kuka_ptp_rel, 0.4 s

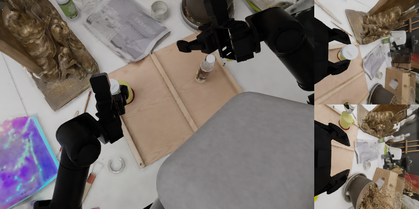R joints -15 -44 5 -126 -95 66 -54, 491 -230 253, 70 12 -70, 17 -99 0, 92. L joints -14 33 -27 -125 78 57 58, 460 98 168, 69 -17 -71, -24 -97 0, 58. Camera 155 62 898, 23 -11 -97, -45 -89 0

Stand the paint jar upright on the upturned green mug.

R: GRIP(92.4)
L: PTP_REL {A1 -2.32, A2 0.47, A3 -5.61, A4 4.94, A5 -8.78, A6 -2.31, A7 -11.31}
L: GRIP(54.3)
